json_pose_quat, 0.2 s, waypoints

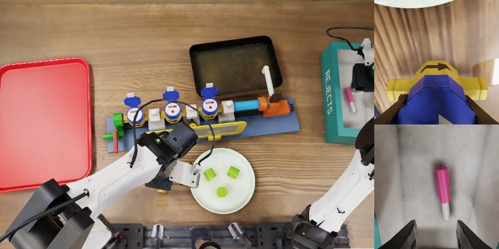R 398 -459 88, 3 -3 -100, -2 -100 3, 35. L 161 99 48, -1 1 -100, -99 15 1, 44. Camera 24 35 906, 31 0 -95, -1 -100 0
{"right": {"position": [0.398, -0.459, 0.088], "rotation": [0.017, 1.000, -0.010, 0.013], "gripper": 0.035}, "left": {"position": [0.161, 0.099, 0.048], "rotation": [0.002, -0.651, 0.759, 0.006], "gripper": 0.044}}

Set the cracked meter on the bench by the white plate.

{"right": {"position": [0.403, -0.471, 0.090], "rotation": [0.034, 0.999, -0.027, 0.015], "gripper": 0.034}, "left": {"gripper": 0.033}}
